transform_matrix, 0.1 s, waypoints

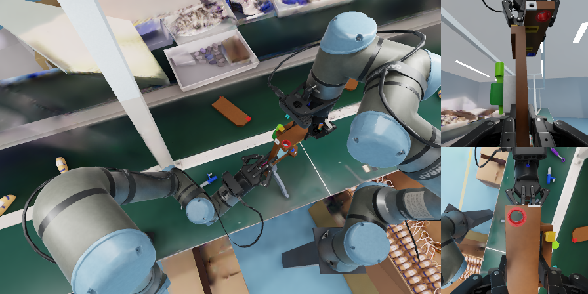R 272 -178 426, -1 1 -100, 82 57 -1, 44. L 268 -124 267, 52 -74 42, -82 -57 1, 18. Camera -80 39 1008, 46 1 -89, -1 -100 -2
right matrix: -0.571 0.821 -0.012 0.272 0.821 0.571 0.007 -0.178 0.012 -0.006 -1.000 0.426; gripper: 0.044
left matrix: -0.233 -0.823 0.518 0.268 0.354 -0.568 -0.743 -0.124 0.905 0.010 0.424 0.267; gripper: 0.018

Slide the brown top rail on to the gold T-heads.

right matrix: -0.569 0.822 -0.018 0.274 0.822 0.569 0.001 -0.178 0.011 -0.014 -1.000 0.424; gripper: 0.003
left matrix: -0.234 -0.822 0.519 0.268 0.356 -0.569 -0.741 -0.124 0.905 0.011 0.426 0.267; gripper: 0.000
